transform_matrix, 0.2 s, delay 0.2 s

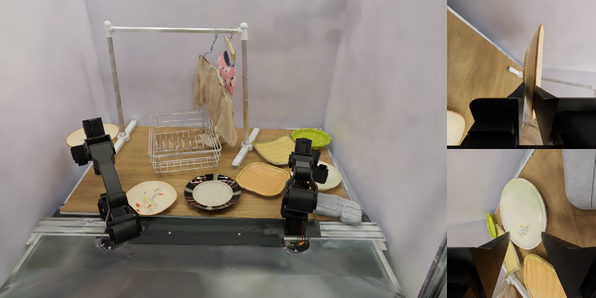R 226 -397 69, 64 -38 -66, -57 34 -75, 54. L 188 402 222, 82 42 -40, 35 18 92, 6. Camera -813 -78 822, 85 2 -52, 2 -100 0
right matrix: -0.511 -0.568 0.645 0.226 -0.860 0.339 -0.382 -0.397 -0.002 -0.750 -0.662 0.069; gripper: 0.054
left matrix: -0.457 0.353 0.816 0.188 0.889 0.185 0.418 0.402 -0.003 0.917 -0.399 0.222; gripper: 0.006

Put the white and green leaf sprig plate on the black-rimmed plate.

right matrix: -0.506 -0.575 0.643 0.224 -0.863 0.336 -0.378 -0.397 0.001 -0.746 -0.666 0.066; gripper: 0.055
left matrix: -0.452 0.355 0.819 0.188 0.892 0.184 0.413 0.401 -0.004 0.917 -0.399 0.222; gripper: 0.000
